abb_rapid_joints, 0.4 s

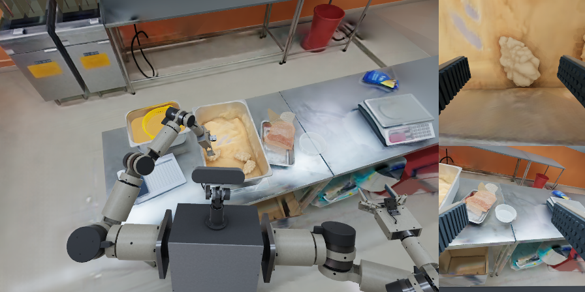R joints 158 27 136 119 117 -91 -151, 170 -523 442, 93 0 -36, 11 -96 26, 76. L joints -50 109 44 -14 27 -80 -129, 518 34 128, 20 -30 -93, -97 -18 -15, 76. Camera -183 1 1189, 56 0 -83, 3 -100 2
T_ROB_R: MoveAbsJ [158.2,26.6,136.1,118.6,117.0,-90.5,-151.0], vmax, fine, tool0;
T_ROB_R: g_MoveTo 75.6;
T_ROB_L: MoveAbsJ [-50.1,109.0,44.2,-14.5,26.7,-80.0,-128.6], vmax, fine, tool0;
T_ROB_L: g_MoveTo 75.6;

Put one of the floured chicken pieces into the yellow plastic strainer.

T_ROB_L: MoveAbsJ [-45.8,111.2,59.1,-11.0,14.0,-79.8,-131.7], vmax, fine, tool0;
